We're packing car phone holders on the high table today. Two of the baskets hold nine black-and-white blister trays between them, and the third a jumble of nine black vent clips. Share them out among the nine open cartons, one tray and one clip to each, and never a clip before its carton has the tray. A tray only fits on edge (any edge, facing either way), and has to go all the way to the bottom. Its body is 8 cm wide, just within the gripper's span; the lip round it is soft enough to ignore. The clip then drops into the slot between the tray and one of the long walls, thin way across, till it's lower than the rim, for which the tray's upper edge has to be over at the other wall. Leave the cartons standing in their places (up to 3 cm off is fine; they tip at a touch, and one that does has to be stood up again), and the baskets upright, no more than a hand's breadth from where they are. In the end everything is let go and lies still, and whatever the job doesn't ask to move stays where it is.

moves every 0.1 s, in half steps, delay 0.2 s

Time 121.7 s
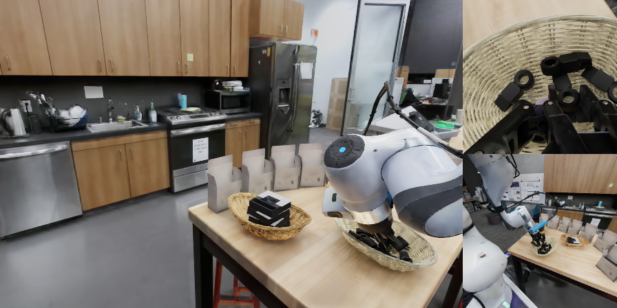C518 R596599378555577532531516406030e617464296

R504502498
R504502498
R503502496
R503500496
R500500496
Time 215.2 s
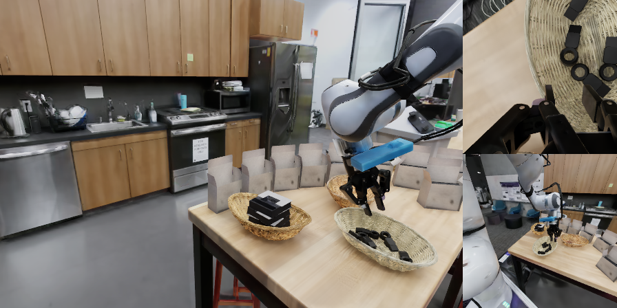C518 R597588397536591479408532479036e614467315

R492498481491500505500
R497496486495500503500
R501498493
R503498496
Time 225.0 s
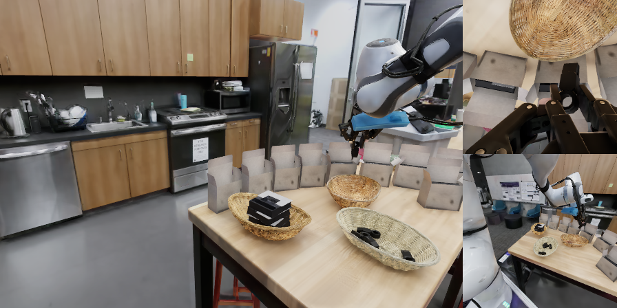C518 R609560465514584552401507515025e619470323

R513558622531502506490
R508560596519500501490
R504558575511500499490
R499552557504500495490
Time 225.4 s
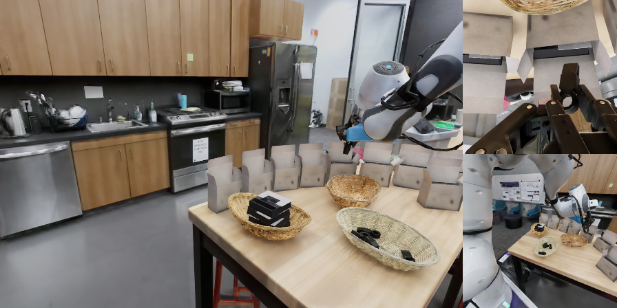C518 R611566479510576564402499517025e619475333

R498546547502500495490
R499536537502498495490
R503530530502498495490
R506524524501498493490
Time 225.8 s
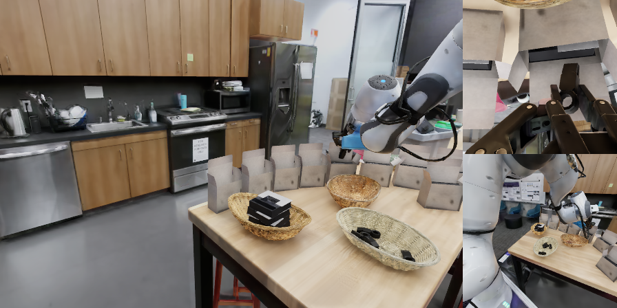C518 R610572484510575565402497518025e618479340

R506518520501498493490
R505514518501498493490
R504514516501498493490
R505514513501498493490
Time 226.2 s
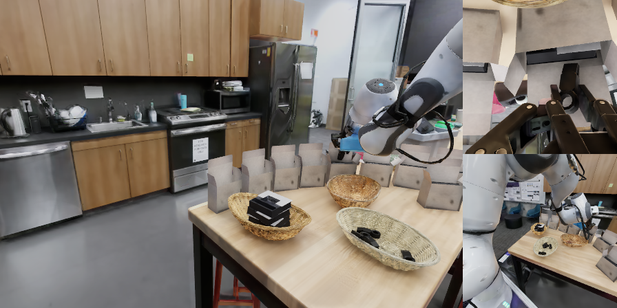C518 R610573485510575566402497518025e617480342

R505514513501498493490
R504514512
R503510510
R501504506
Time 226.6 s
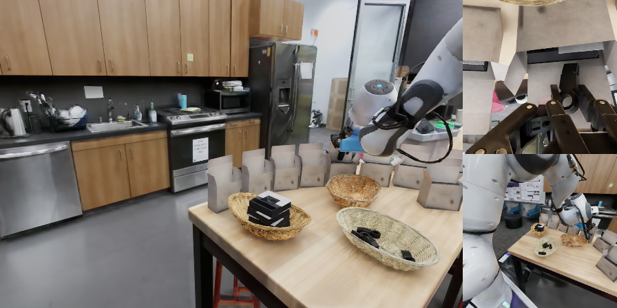C518 R611574486511575566401500517025e617481343

hold
hold
R501498497
R500498496
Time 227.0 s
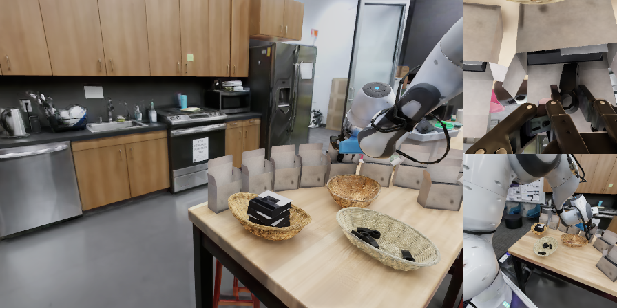C518 R611575487511574566401500517025e617482344

R500498496
R500498496
R500498496
R500500496
R500500496
R500500496
R500500496
R500500496
R500500496
R500500496
R502500495
R502500495
R501498497
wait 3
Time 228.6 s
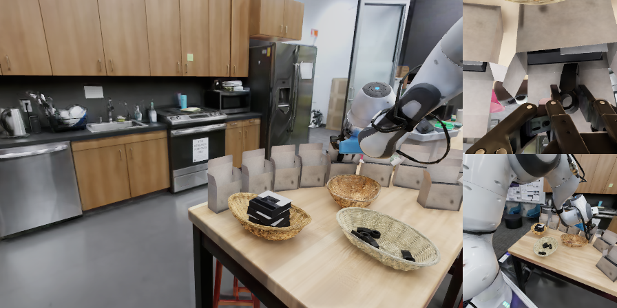C518 R611575487511574566401500517025e617482344

hold
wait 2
R499500503500516500490
R500500504500532500490
R498508505500528500490
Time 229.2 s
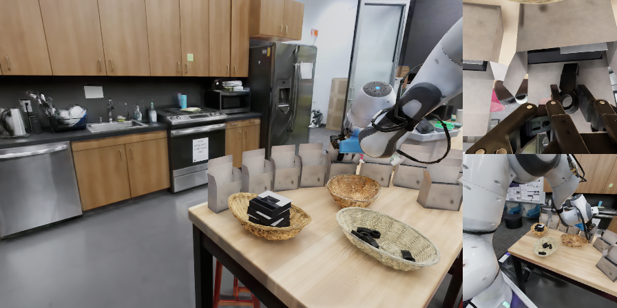C518 R611574487512574566402500518025e616482344

R497510511499518498490
R501516515499510498490
R509522518500506496490
R509528518500504496490
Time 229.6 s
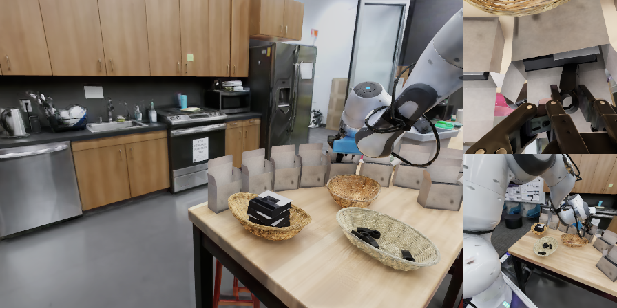C518 R610575485517575564404498528025e613482343

R507534517
R502538517
R503542514
R504540512
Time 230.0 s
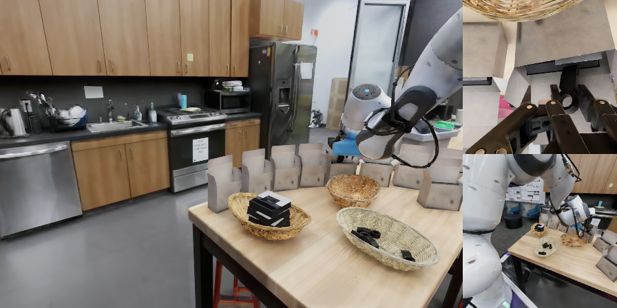C518 R610577485519575564404499529025e612482344

R504540507
R505540502
R505538497
R506538494
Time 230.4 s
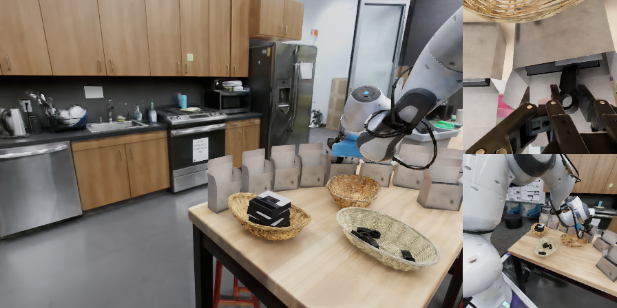C518 R610577486519574565404499529025e611483344

R506538490
R505538497
R506540503
R505540509
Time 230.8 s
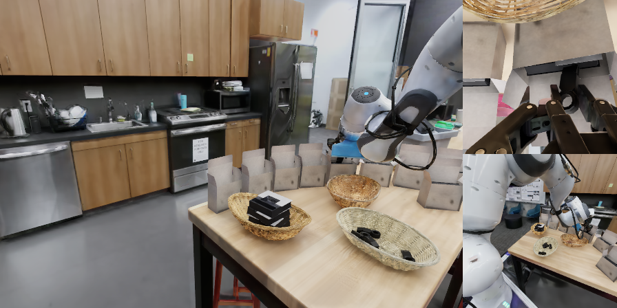C518 R610577485519573565404499529025e611483344

R505540509
R505540509
R505540509
R505540509
R505540509
R505540509
R505540509
R505540509
R506532511
R504524512
R503516514
R501508515
R500502516
R500494516
R500496516
R500498513
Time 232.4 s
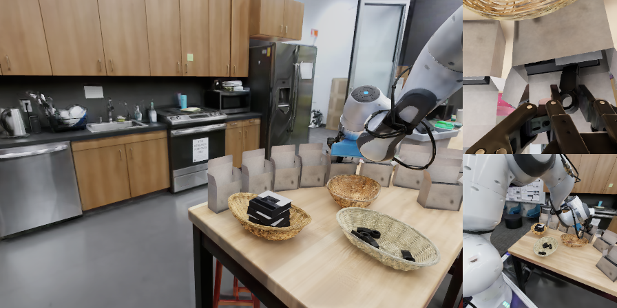C518 R610576486519573565405499530025e611483344

R499502512
R501502511
R501502511
R501502511
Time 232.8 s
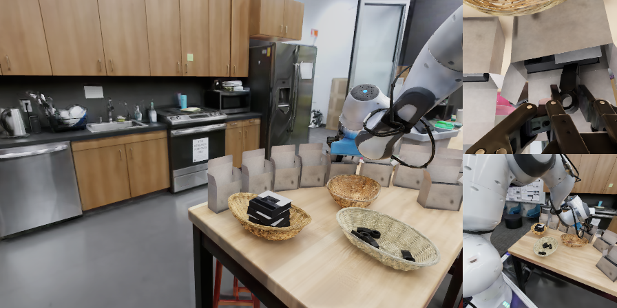C518 R610576487519573565405499530025e611483344

R500502509
R500504509
R499504507
R499506507
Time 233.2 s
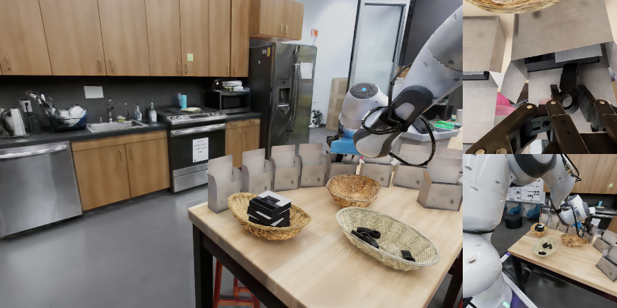C518 R610576487520574564405500530025e612483344

R500506504
R499504503
hold
hold
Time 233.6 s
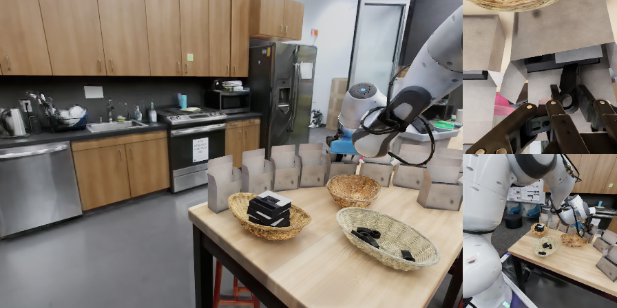C518 R610576488520574564404500530025e612483345

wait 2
R500500491
R500500484
R499500478
R500500470
R500498470
R500496466
R500496462
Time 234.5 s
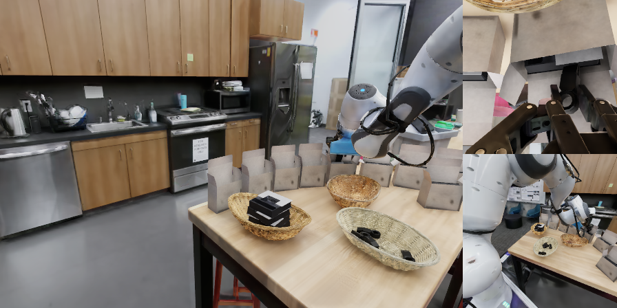C518 R610577487520575563404501530025e611483345

R502494461
R501494459
R501496456
R501496459
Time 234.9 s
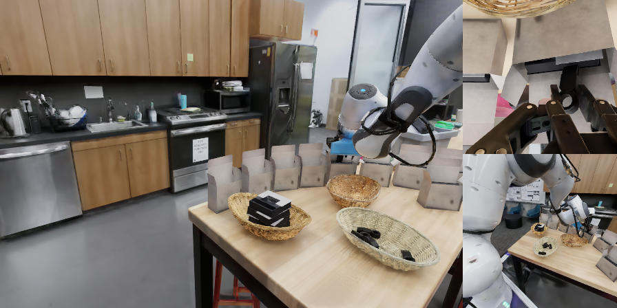C518 R610577486521575563404502529025e611483344

R501496463
R499494469
R499494473
R500496475
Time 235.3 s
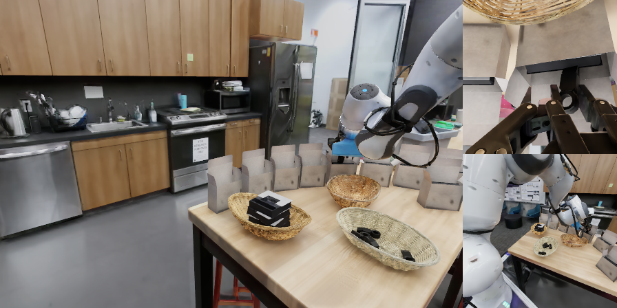C518 R610577484521575563404502529025e611482342

R498496476
R498496476
R499496478
R498496483
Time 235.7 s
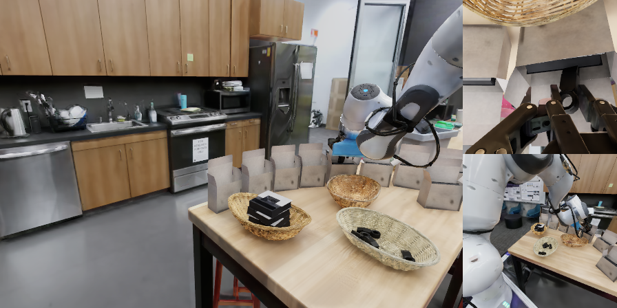C518 R610576482520574564404501529025e611481341

R499498489
hold
hold
R499500507
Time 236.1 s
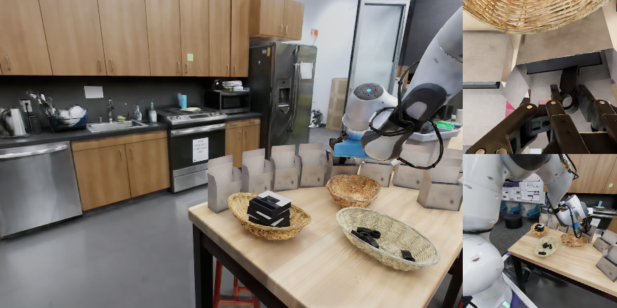C518 R610576480520575564405500530025e612479340

R499500507
R499500507
R499500507
R499500507
R499500507
R499500507
R499500507
R499500507
R499500507
R499500507
R500502504
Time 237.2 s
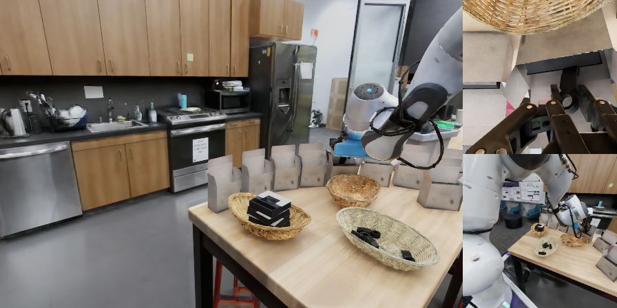C518 R610576480520574564405500530025e612479340

hold
hold
hold
hold
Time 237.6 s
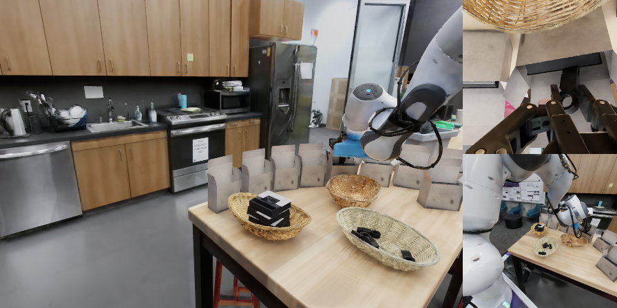C518 R610576480520574564404500530025e611480340

R502490499
R502480499
R502474504500498500490
R503472505498496501490
R504480507498490501490
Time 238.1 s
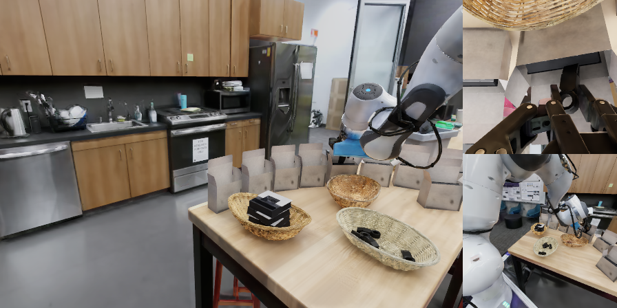C518 R610574482520574565404500529025e612480340

R505490509497486499490
R505496509497486499490
R504502512498486501490
R500506513498484501490
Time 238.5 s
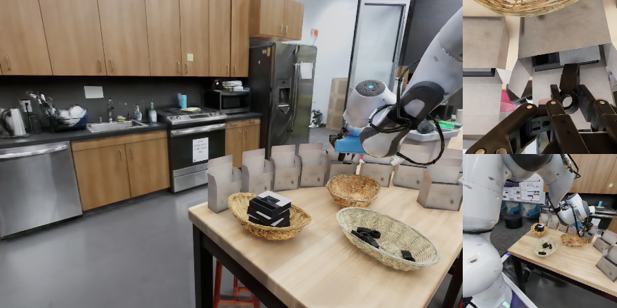C518 R611573483517574565403500525025e613480341

R500508518498484501490
R500508516497488499490
R499504512497492499490
R497502506498494501490
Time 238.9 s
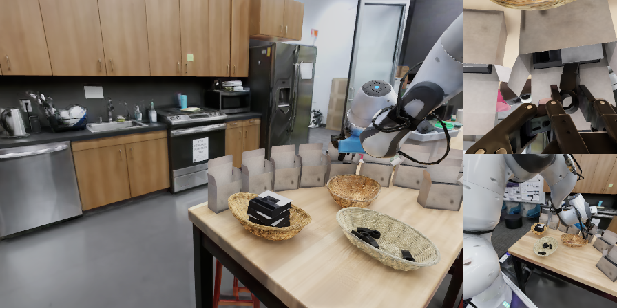C518 R611574485513574566402500520025e615481342

R495500503
R496498502
hold
hold
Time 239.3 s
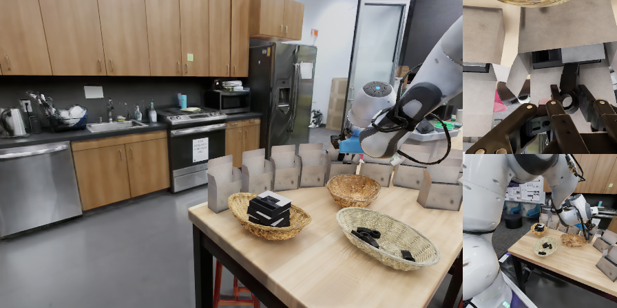C518 R611574486512574566402500518025e616481343

hold
hold
hold
hold
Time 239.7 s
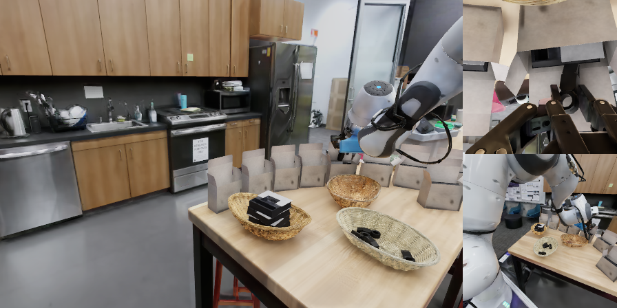C518 R611574486511574566401500517025e616481343

R499504503
R501510506
R500514509
R500518513
R500516513
R501510511
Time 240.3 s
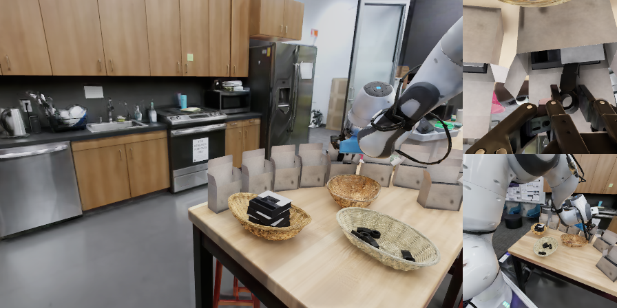C518 R611576487511575566401500517025e616482344

R499506507
R500504504
R501504502
R501504502
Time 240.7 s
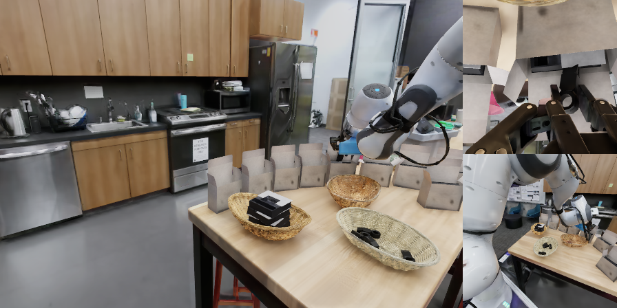C518 R611576488511575566401499517025e616483345

R501504502
R501504502
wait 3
R501502493
R500500484
R501500477
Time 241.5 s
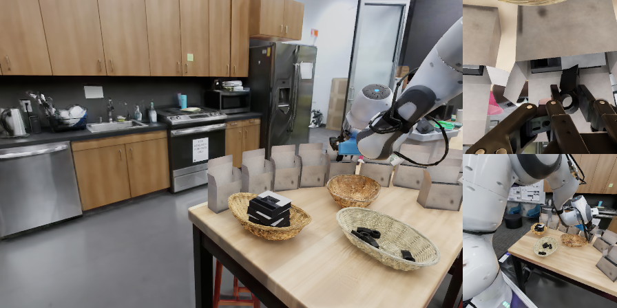C518 R611576488511574566401499517025e616483345

R501500468
R502500470
R501500463
R501498459
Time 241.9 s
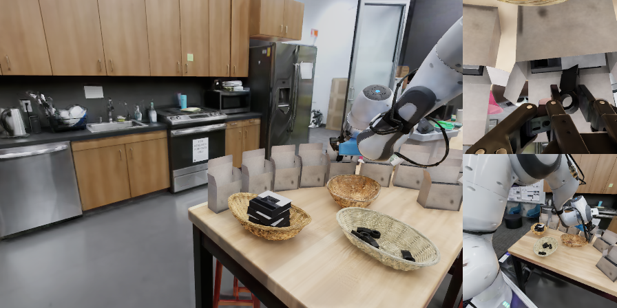C518 R611577488510574567401499516025e616483345

R502498458
R501498454
R502498453
R501498454
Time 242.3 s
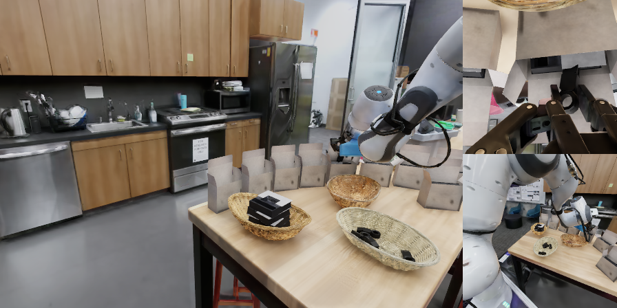C518 R611577486510574567401499516025e615482344

R501498459
R501498463
R501498468
R502498470
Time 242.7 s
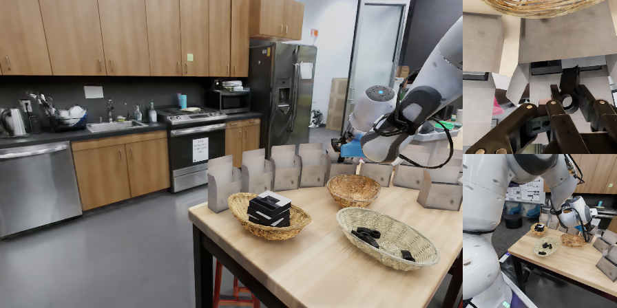C518 R611577484510574567401499516025e615481343

R501498472
R501498481
R501498488
hold
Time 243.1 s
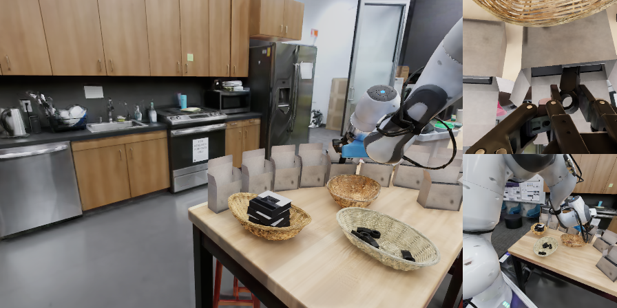C518 R611577481511574566401499517025e615480341

hold
R500500504
R501500506
R501500506
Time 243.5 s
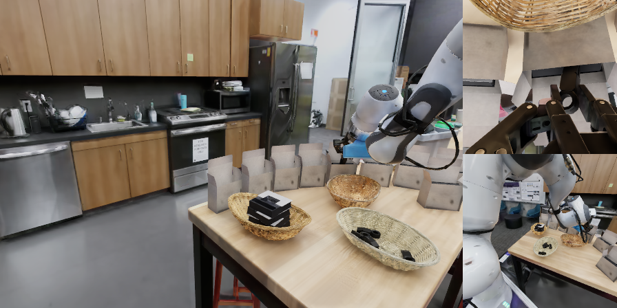C518 R611576480511575566401499517025e615479340

R501500506
R501500506
R501500506
R501500506
R501490506
R500480504
R499474507
R497468506
R497476511
R497484515
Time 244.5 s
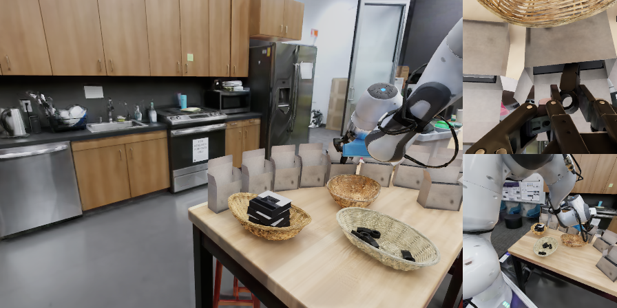C518 R611575481512574566402500518025e615479340

R499492519
R499498523
R498502526
R498504530
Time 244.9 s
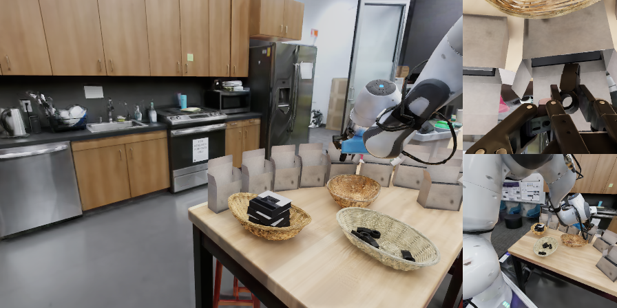C518 R611573482512574566402500519025e615479340

R498504526
R498504522
R500502516
R499500514
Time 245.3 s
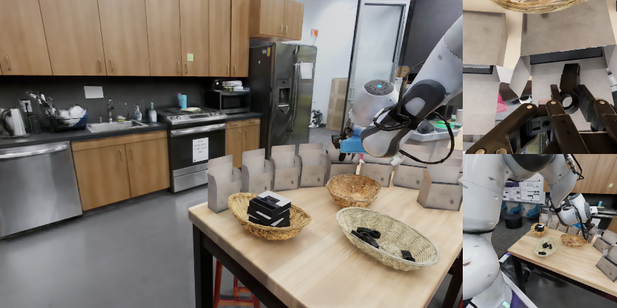C518 R611574484512574566402500519025e615480341

R498498513
R498498513
R498500510
R499500507
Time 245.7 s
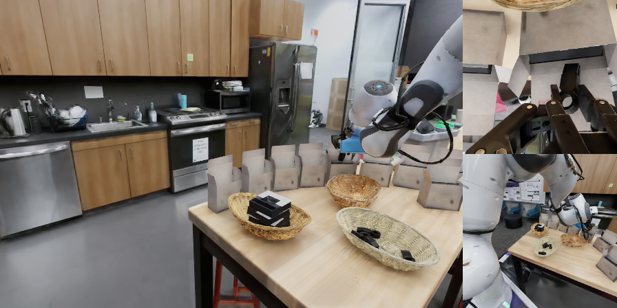C518 R611573485512575566402499518025e616480342

R500502504
hold
hold
hold
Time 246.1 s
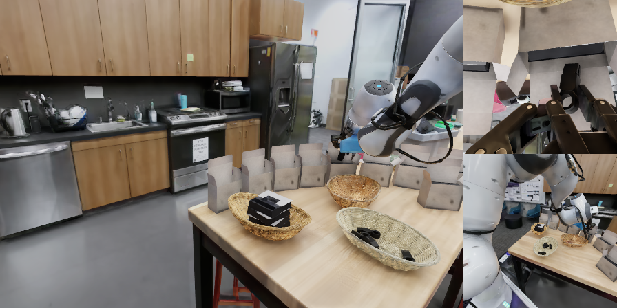C518 R611574485511575566401500517025e616481343

hold
R499500503500506500490
R498502508500514500490
R498506513500520500490
R497508515502526499490
R498506513502520499490
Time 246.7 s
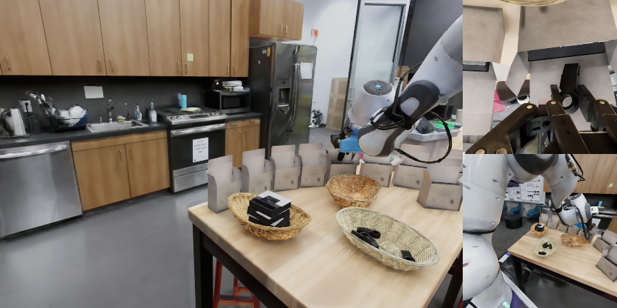C518 R611574486513575565402500520025e615482343

R500502509501514497490
R507500505503510496490
R511498503503508496490
R512498501503508496490
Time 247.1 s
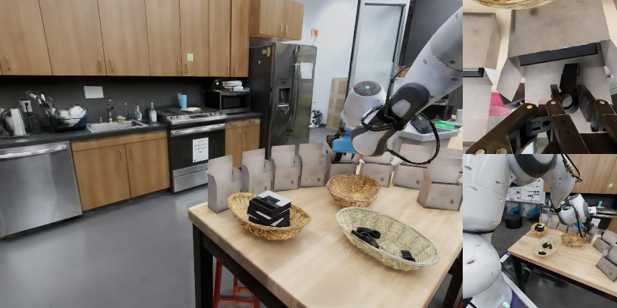C518 R609575488516575564403499526025e612483344

R509498500501506497490
R504498500
hold
hold
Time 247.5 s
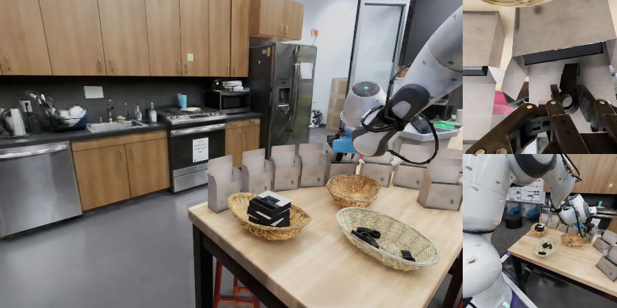C518 R610575488519575564404500527025e612483344

hold
R502508499
R500514500
R500522500
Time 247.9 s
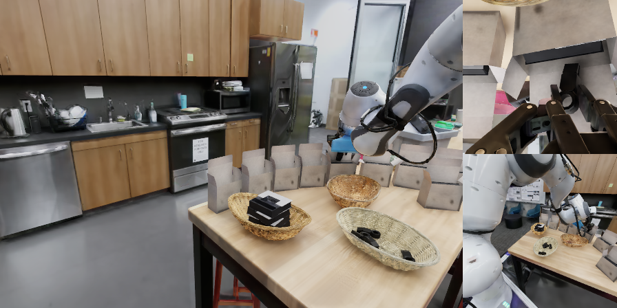C518 R611575488519575564404500529025e611483344

R498526501
R496526497
R496522497
R495518496
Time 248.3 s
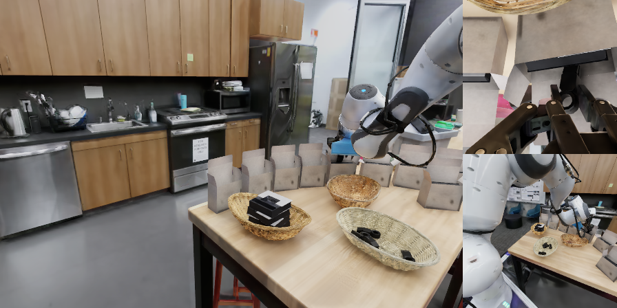C518 R611578487521575563405502530025e611484345

R494516494
R495518491505496504490
R494520489503496505490
R494518489
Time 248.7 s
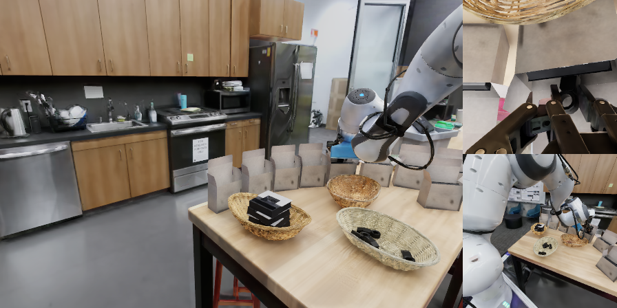C518 R611581487521575563405502530025e610485346

R494512489
R494506489
R494502489
R493502490
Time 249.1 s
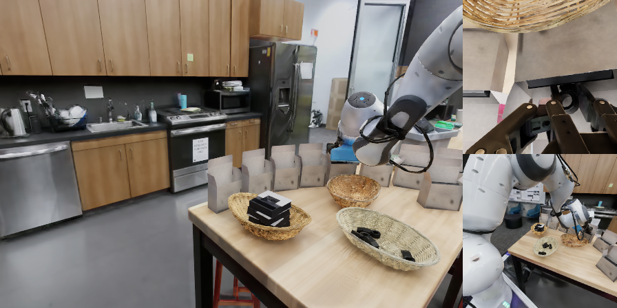C518 R611582487521575563405502530025e609486347

R493502490
R495502491
R498500492
R501498493
